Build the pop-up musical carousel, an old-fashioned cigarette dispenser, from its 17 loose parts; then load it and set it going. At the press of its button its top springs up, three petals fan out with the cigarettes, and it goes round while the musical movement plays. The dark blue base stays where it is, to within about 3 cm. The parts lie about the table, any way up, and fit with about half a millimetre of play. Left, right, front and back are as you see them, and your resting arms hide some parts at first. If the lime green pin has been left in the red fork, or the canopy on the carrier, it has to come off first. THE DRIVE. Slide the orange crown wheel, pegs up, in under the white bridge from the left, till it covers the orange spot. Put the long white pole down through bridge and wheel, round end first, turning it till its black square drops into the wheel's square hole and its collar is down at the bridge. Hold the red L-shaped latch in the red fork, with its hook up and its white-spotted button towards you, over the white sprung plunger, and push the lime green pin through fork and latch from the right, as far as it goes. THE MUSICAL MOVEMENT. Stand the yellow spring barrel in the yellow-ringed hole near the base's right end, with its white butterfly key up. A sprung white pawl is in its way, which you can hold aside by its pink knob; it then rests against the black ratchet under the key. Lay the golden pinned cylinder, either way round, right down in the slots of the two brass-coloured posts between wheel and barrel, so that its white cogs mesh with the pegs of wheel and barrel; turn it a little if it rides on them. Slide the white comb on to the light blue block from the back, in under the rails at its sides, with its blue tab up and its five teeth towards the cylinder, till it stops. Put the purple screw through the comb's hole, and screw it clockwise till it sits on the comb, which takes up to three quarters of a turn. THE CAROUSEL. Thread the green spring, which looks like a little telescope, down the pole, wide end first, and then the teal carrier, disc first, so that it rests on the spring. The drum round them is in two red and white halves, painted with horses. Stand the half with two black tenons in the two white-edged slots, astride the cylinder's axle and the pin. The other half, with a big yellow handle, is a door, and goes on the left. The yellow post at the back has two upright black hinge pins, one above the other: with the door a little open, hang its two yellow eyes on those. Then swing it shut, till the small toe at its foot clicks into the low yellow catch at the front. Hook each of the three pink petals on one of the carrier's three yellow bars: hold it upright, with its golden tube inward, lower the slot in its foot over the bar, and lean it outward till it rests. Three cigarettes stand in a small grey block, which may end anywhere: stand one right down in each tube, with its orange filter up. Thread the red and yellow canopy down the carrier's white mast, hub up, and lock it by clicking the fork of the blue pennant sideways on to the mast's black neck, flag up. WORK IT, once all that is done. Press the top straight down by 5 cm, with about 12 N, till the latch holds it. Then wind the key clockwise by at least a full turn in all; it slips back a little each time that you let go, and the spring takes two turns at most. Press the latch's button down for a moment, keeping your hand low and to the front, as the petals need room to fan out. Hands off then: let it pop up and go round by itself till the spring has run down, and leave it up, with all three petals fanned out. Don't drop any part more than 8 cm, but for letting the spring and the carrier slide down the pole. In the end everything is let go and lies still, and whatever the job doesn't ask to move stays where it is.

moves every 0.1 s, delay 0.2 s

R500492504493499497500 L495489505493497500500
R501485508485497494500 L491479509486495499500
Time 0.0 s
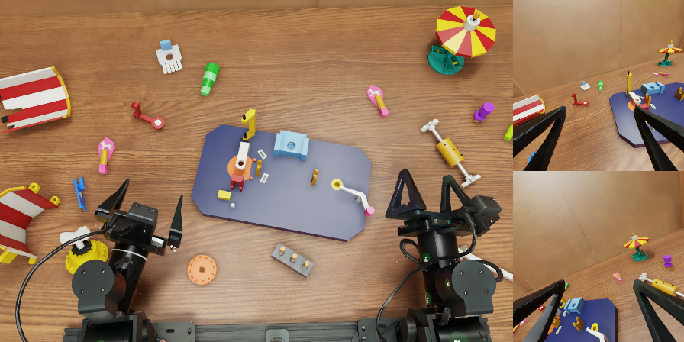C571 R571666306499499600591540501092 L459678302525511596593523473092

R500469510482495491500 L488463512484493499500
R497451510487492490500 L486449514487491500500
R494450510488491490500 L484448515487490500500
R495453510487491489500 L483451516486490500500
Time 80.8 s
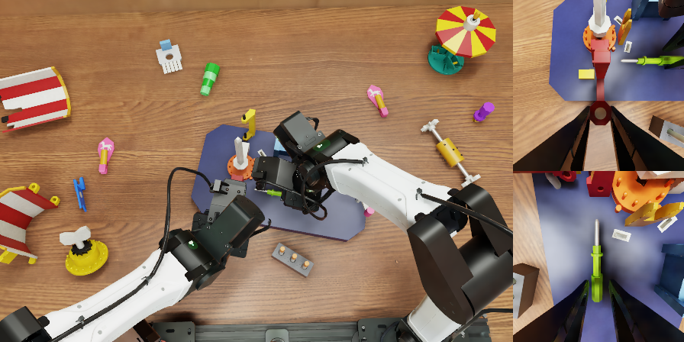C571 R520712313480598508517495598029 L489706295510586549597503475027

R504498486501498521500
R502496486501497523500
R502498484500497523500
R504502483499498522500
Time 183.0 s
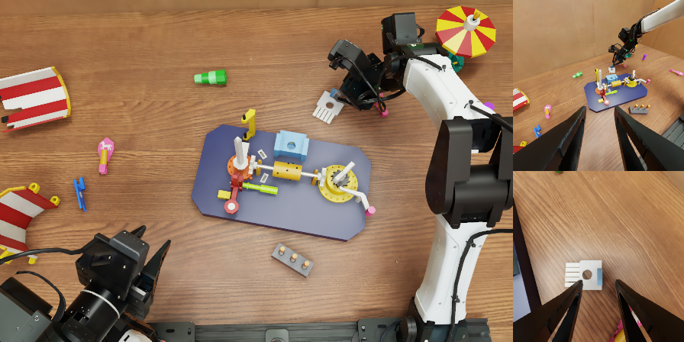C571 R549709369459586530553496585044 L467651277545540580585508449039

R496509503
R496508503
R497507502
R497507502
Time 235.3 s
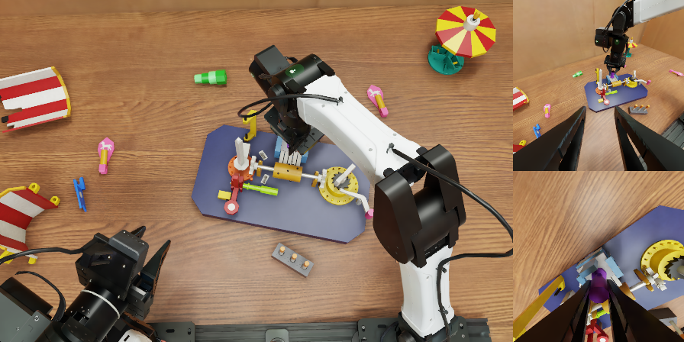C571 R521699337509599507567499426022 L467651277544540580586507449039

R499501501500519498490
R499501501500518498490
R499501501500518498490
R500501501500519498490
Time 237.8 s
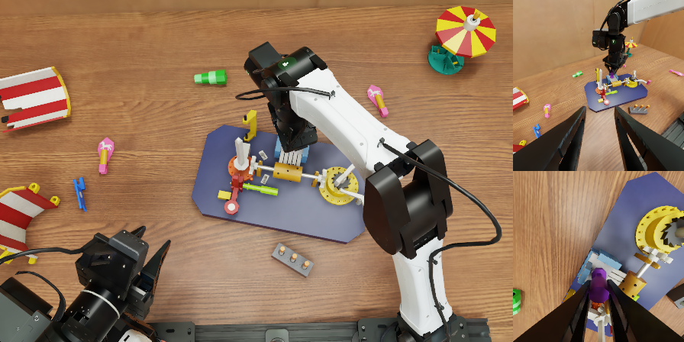C571 R520699336511599501532497405031 L467651277544540580586507449039

R501499501
R501498502
R502497502
R502496502
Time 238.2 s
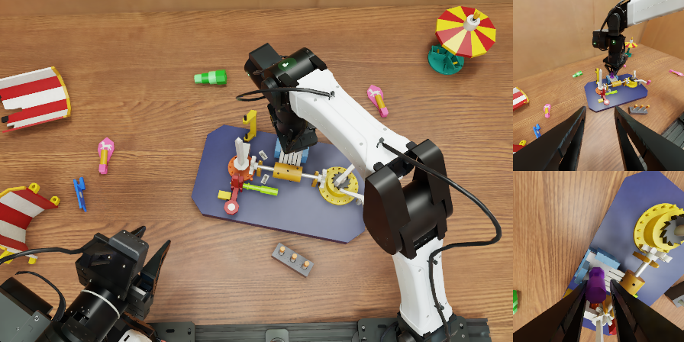C571 R521700336511599500532497405030 L467651277544540580586507449039

R502490502
R502484502
R501478503
R501472503
R501477503
R500483504
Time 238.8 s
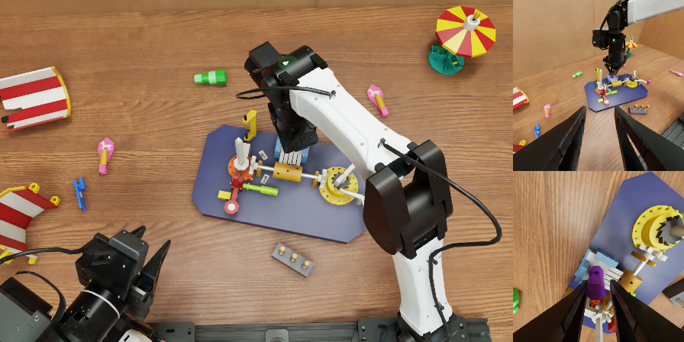C571 R521697336512599500532496405030 L467651277544540580586507449039

R500487503
R500488503
R500489503
R500489503
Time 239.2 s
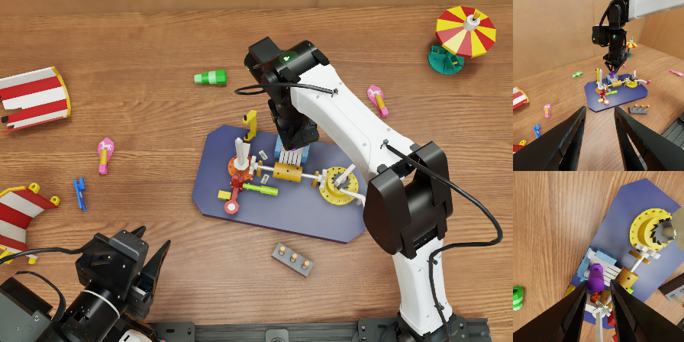C571 R521695336512599500532496405030 L467651277544540580586507449039

R500490503
R500492503
R499495504
R500496504
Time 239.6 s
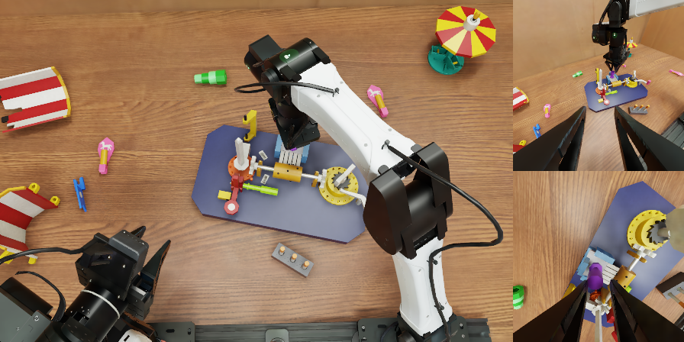C571 R521694336512599500532496405030 L467651277544540580586507449039

R500497503
R500497503
R499497502
R500497502
R500497501
R500498501
hold
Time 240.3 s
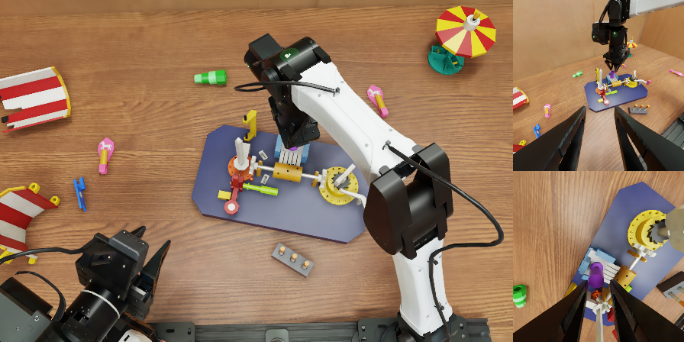C571 R521693336512599501532497405030 L467651277544540580586507449039

hold
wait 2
R500492500 L499508511499504502500
R500492500 L500506513500503502500
R500486500 L490505531503498503500
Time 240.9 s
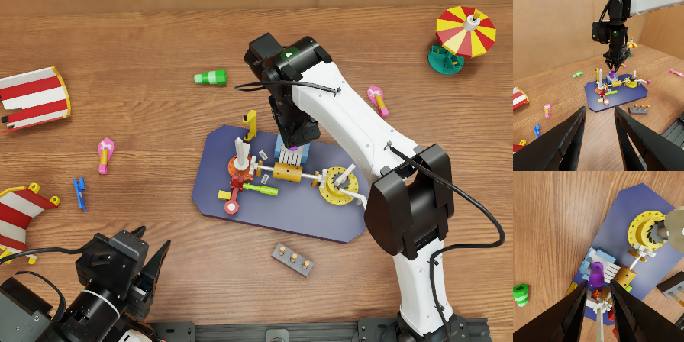C571 R521692337511599502532498405030 L469653275550542576582505443039

R502485495501496498500 L482505547502492500500
R502482493504492498500 L481508557505495503500
R503482490506489497500 L483506561508498506500
R504484485507486496500 L487504561512502508500
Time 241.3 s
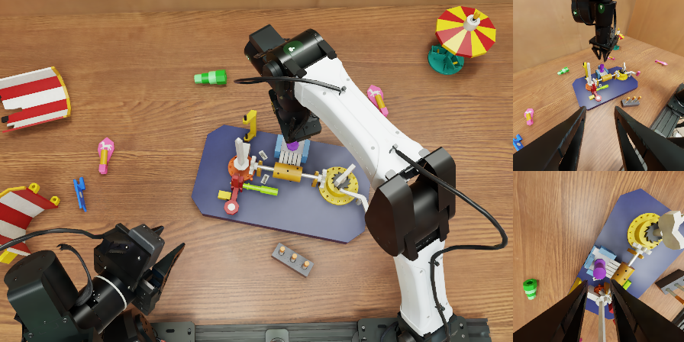C571 R521686337511599505533502405030 L470660280556547568577501436039

R505491483506484495500 L490502561515505509500
R508496482504484493500 L493501560517508510500
R507503485501487493500 L494494548519506509500
R507503486502487493500 L495494548521507509500
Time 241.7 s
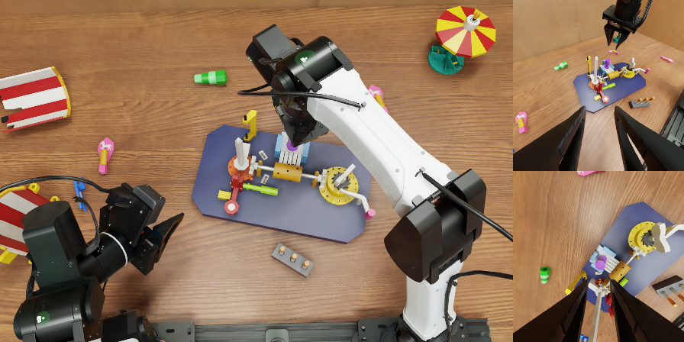C571 R522677334509598519543513411030 L468668294559552562573497432039

R506504485503486493500 L496494553522509510500
R507502482504484493500 L497498559522511510500
R506503485502487494500 L498492549521510508500
R507503486502487493500 L499487550524510508506
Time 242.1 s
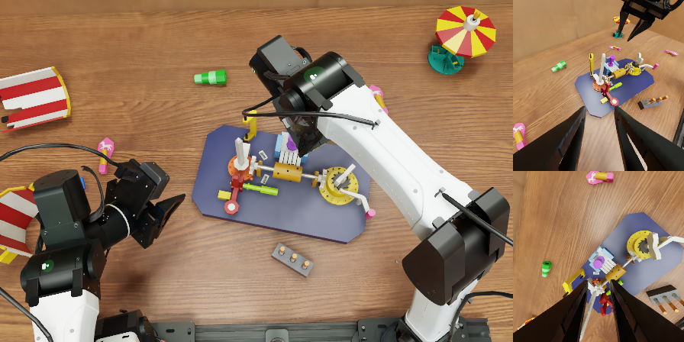C571 R523674332509596527553519417030 L468676303562556556568497427039

R506506486503486493500 L500482557527512508506
R506506483504484492500 L500485565527514508500
R506507486502487493500 L499480556527511507500
R506506486502487492500 L500481557529512507500
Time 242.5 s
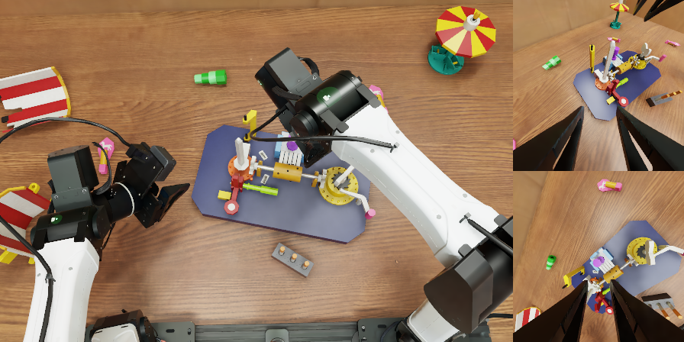C571 R524671329507593536561525425030 L467683312566558548561496421044

R506508486503486492500 L501482562529513507500
R506508484504484492500 L501488569528514507500
R506509487502487492500 L500484557528511506500
R506509487502487492500 L500484559529511506505
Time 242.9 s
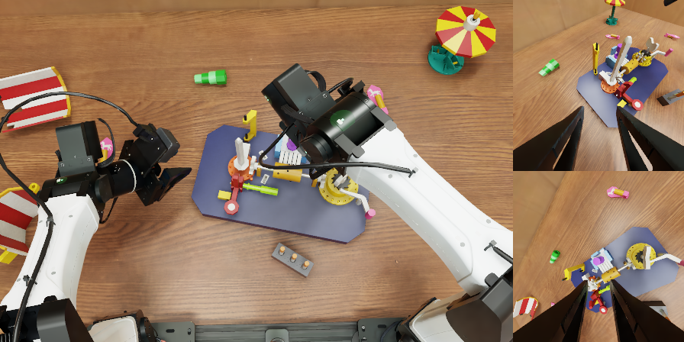C571 R525668326504589545569529434030 L468688321570559542553498415044

R506511486503486491500 L501486563529513505505
R506510483504485491500 L501492570528514505500
R505510487502488492500 L502489558527511505500
R505510487503487492500 L503490557528512505500
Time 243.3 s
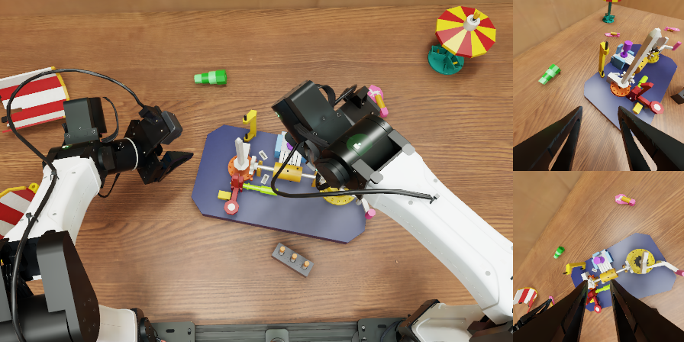C571 R526666323501585552577533445030 L467692332573558537544501410048

R505512487503486491500 L503491562528513505500
R506512484504484490500 L502497569528514505500
R504512488502488491500 L502494558527511504500
R504513487502487491500 L503495558528512504500
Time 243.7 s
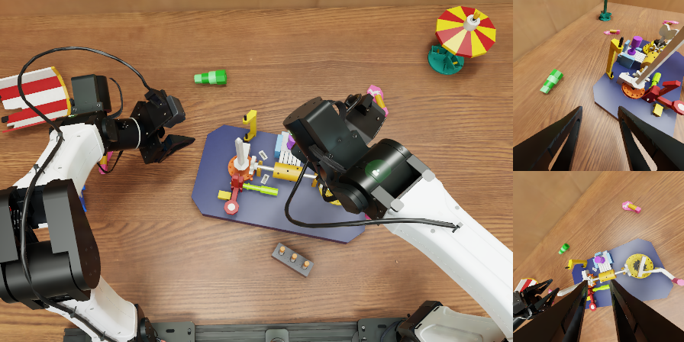C571 R528663320496580559582536456030 L468696341576558530535503406048

R504514487503486491500 L503496563527513504500
R505513484504484491500 L504502571528515504500
R503513488502487491500 L503499559528511503500
R502514488502487491500 L504500559529512503500
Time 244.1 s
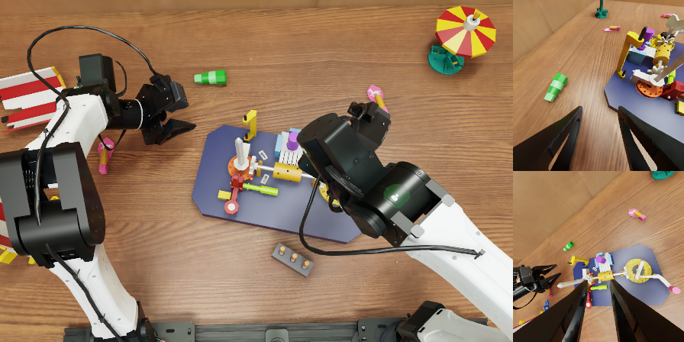C571 R529661317491575566587538468030 L468700351578558523525504403048

R502516488503486491500 L505501563528513503500
R503515485504484490500 L505506572529514503500
R502515488502487491500 L505505559528511503500
R502515486504485490500 L505506558528511502500
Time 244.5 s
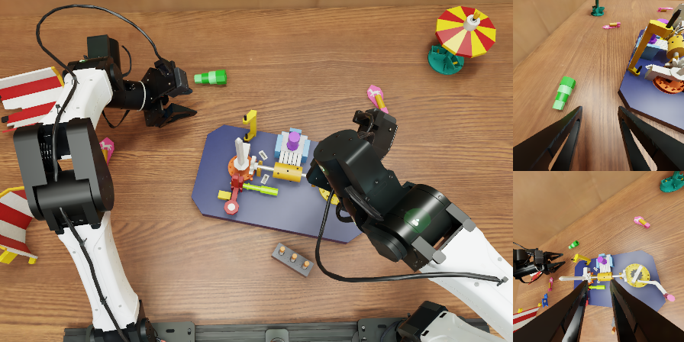C571 R531659314487569571590538480030 L468704361581557516515506401048

R502516484506482490500 L506506561528511502500
R503514480508478489500 L516511560529509502500
R502512479509476489500 L527518551527507502500
R501515479509475488500 L525510540524505501500
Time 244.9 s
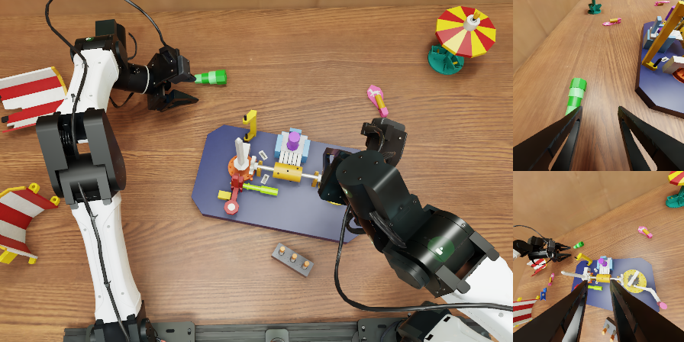C571 R533656310480560577593537496030 L469709370582556512507510401049

R500517479508474487500 L516501537523503501500
R499518480509474487500 L505495536522501501500
R498517481509474488500 L501494537522500501500
R496519480509473488500 L500494537522500501500
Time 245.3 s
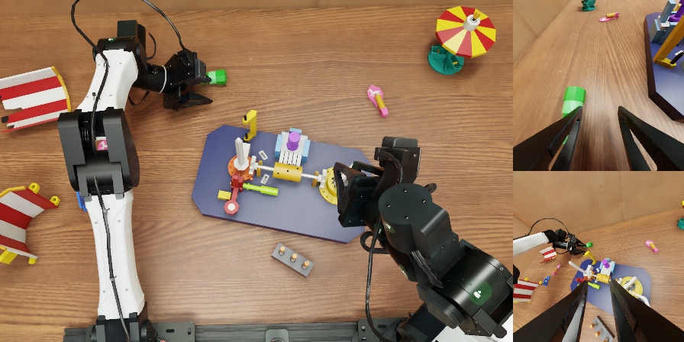C571 R536653304467548581593530520030 L476713371582556508502512401049

R495519480510473488500 L501496536522500501500
R493520479510472488500 L500497533520500501500
R492520478510471488500 L500497528518500500500
R489521484505476490500 L499497524516500500500
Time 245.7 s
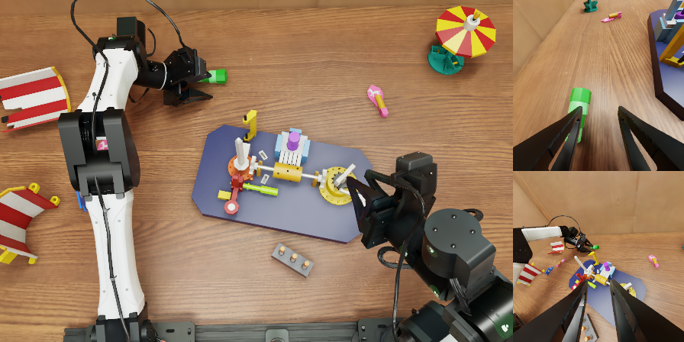C571 R540652299455537581589519541030 L475713374582556512502518402049

R487521483504476491500 L499495520513500500500
R488523484504477492500 L500496515510500500500
R490523484504478493500 L500497512509500500500
R488522486501482494500 L500497510507500500500
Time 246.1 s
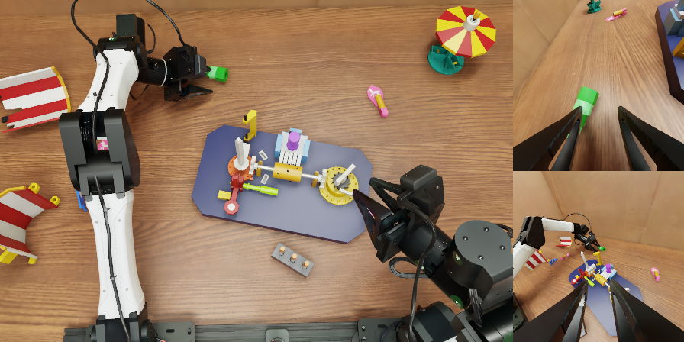C571 R541652295445531578583507555030 L475713378582555516502525403049

R488521487500482495500 L500499504503500500500
R491521488500483496500
R493522488501483496500
R492521486501482496500
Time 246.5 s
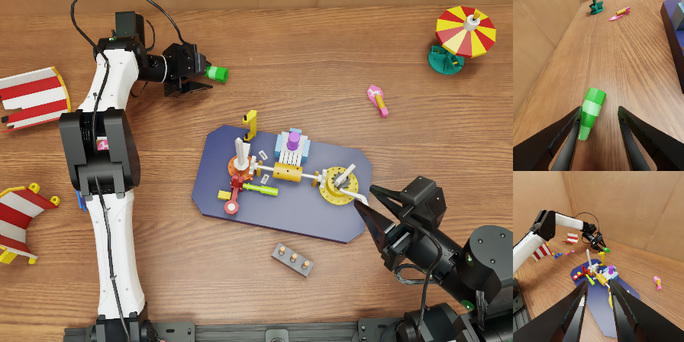C571 R542652292439528574577500564030 L475712380582554519502530405049

R490520487500483497500
R489518490499486498500
R490518493497489499500
R492518495495492500500
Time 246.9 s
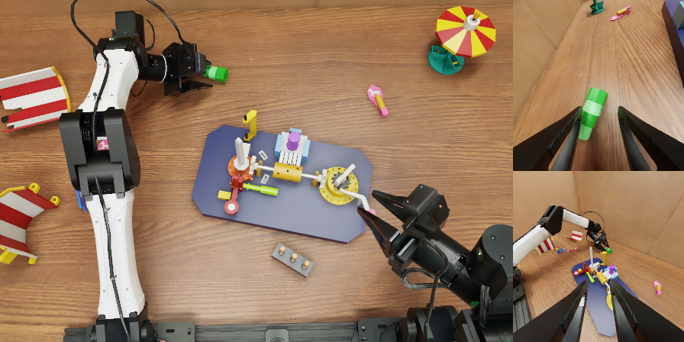C571 R542653290433527569570494571030 L475712381582554519502531405049

R494519497494494500500
R495519498494495500500
R496515499495496500500
R498509500496497500500
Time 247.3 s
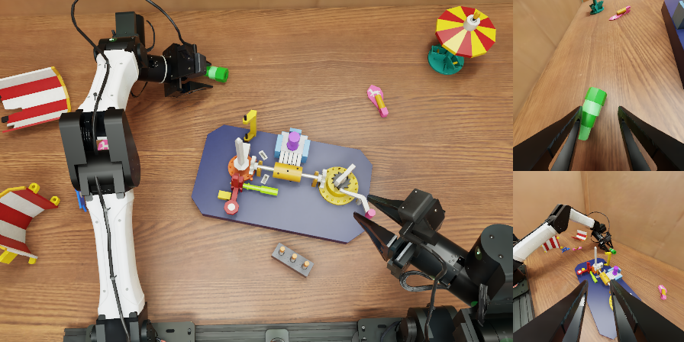C571 R540655289430528566567494574030 L475712380582554519502530405049

R499506500
R499503500
hold
hold
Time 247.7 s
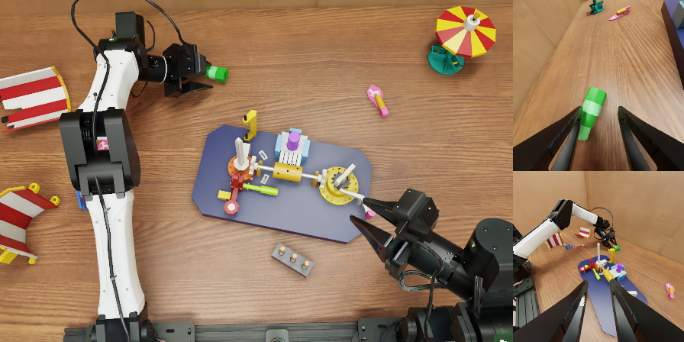C571 R540657289428530563565497576030 L475712380582554519502530405049

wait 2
L500490500
L500482500
L500475501496495498500
L499467503494490497500
L499463503491485495500
L500460503489483494500
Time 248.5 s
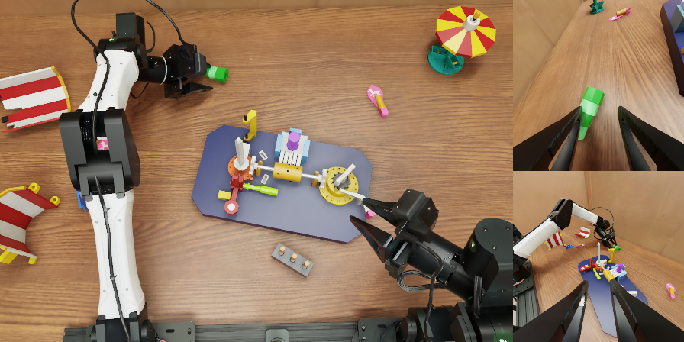C571 R540658289428530563565497576030 L475712379582554519506524403049

L500462502486481494500
L500468501484480493500
L499474501483480494500
L499477501482479494500
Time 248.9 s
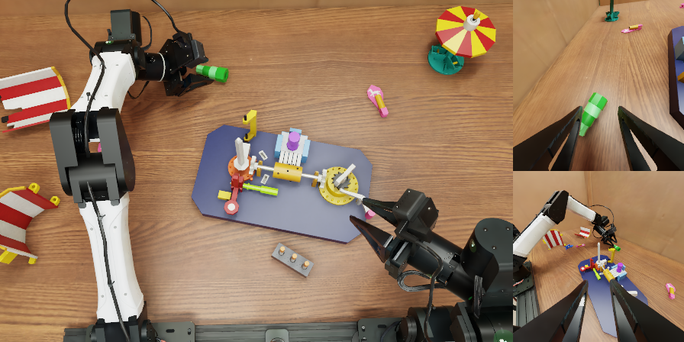C571 R540658289428530563565497576030 L476705379582551527524512404049

L499479502483479495500
L499479502483479495500
L500480502483479495500
L500480502484479495500
